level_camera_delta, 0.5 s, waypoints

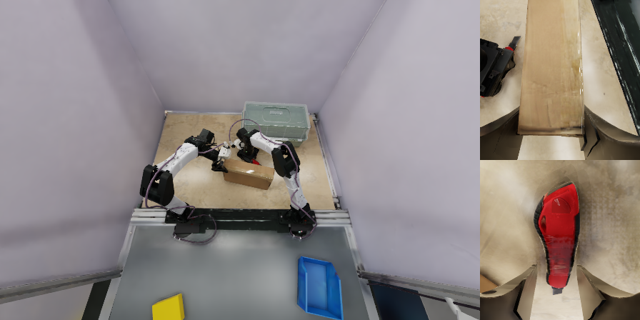R 90 959 508, -5 100 3, 52 0 85, 52. L -49 812 399, 84 50 -20, -22 -2 -98, 62. Camera 978, 1 88 47, 100 -2 0

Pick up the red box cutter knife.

R505507498499503500499 L500500501501500500459
